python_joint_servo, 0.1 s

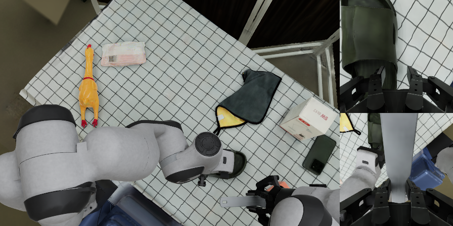R joints 16 -28 -17 -132 14 90 4, 342 -186 383, -26 37 -89, -76 -65 -5, 26. L joints -2 13 -36 -145 -9 155 -16, 346 -59 66, -11 -16 -98, -84 -51 18, 40. Camera 243 7 1237, 16 13 -98, 64 -77 0
right.servo_j([0.287, -0.482, -0.301, -2.296, 0.253, 1.563, 0.074])
right.gripper.move(0.026)
left.servo_j([-0.034, 0.221, -0.624, -2.531, -0.157, 2.710, -0.273])
left.gripper.move(0.040)

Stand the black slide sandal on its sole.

right.gripper.move(0.000)
left.servo_j([-0.080, 0.292, -0.576, -2.521, -0.089, 2.769, -0.324])
left.gripper.move(0.036)
